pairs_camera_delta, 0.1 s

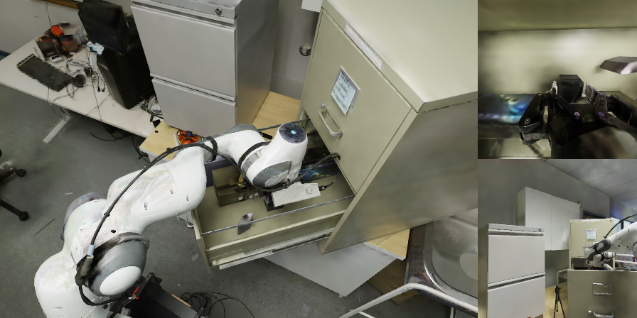R 131 133 1003, 0 55 84, -97 20 -13, 68. Camera 1106, -1 -59 -81

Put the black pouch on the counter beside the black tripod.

position x=+4 y=+0 z=+2 rotation rx=-0.1 ry=+0.0 rz=-0.1 grip=-41
